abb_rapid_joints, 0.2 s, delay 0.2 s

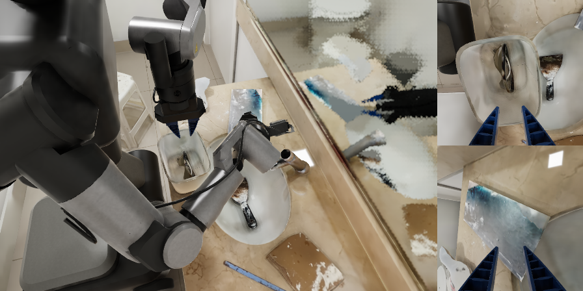R joints -29 -29 30 -95 123 -55 122, 417 13 77, 31 66 -68, 11 -74 -67, 30. L joints -99 30 -76 -123 89 80 -115, 196 -40 192, 0 -2 -100, 100 -1 0, 27. Camera 179 -461 740, 15 54 -83, 97 -25 1
T_ROB_R: MoveAbsJ [-29.5,-29.3,29.8,-94.6,123.0,-55.4,122.5], vmax, fine, tool0;
T_ROB_R: g_MoveTo 30.1;
T_ROB_L: MoveAbsJ [-99.4,30.0,-76.5,-122.7,88.7,80.2,-114.6], vmax, fine, tool0;
T_ROB_L: g_MoveTo 26.9;

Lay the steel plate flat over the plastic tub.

T_ROB_R: MoveAbsJ [-21.3,-26.5,28.7,-97.3,130.3,-50.9,131.2], vmax, fine, tool0;
T_ROB_R: g_MoveTo 46.3;
T_ROB_L: MoveAbsJ [-93.7,48.8,-68.5,-131.0,93.2,76.2,-98.1], vmax, fine, tool0;
T_ROB_L: g_MoveTo 27.5;
